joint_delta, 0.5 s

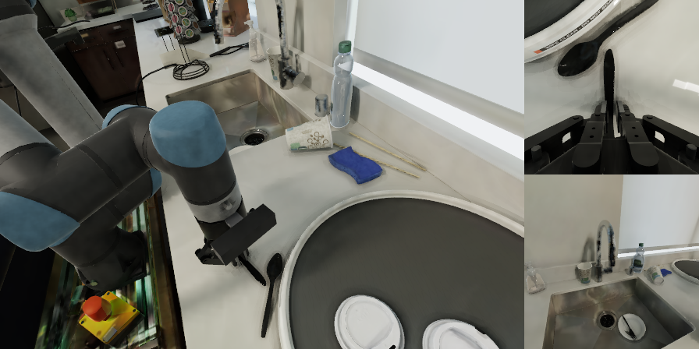R joints -237 -103 134 -121 -90 15, 298 -212 193, 0 0 -100, -95 -31 0, 10. Camera 302 -478 627, 19 70 -69, 91 -38 -14

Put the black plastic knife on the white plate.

R572433444625500481490
